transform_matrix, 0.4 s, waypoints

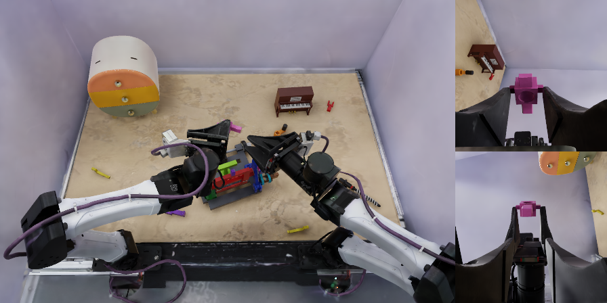R 239 -59 289, 77 64 -4, -14 10 -98, 38. L 281 17 295, 98 -11 -14, 13 -9 99, 39. Camera -162 13 966, 49 -1 -87, -1 -100 0
right matrix: 0.628 -0.143 0.765 0.239 -0.760 0.102 0.642 -0.059 -0.170 -0.984 -0.045 0.289; gripper: 0.038
left matrix: 0.117 0.135 0.984 0.281 0.990 -0.089 -0.106 0.017 0.074 0.987 -0.144 0.295; gripper: 0.039

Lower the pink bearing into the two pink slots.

right matrix: 0.630 -0.139 0.764 0.239 -0.758 0.102 0.644 -0.060 -0.167 -0.985 -0.042 0.291
left matrix: 0.100 0.130 0.987 0.281 0.991 -0.105 -0.087 0.020 0.092 0.986 -0.139 0.294; gripper: 0.000
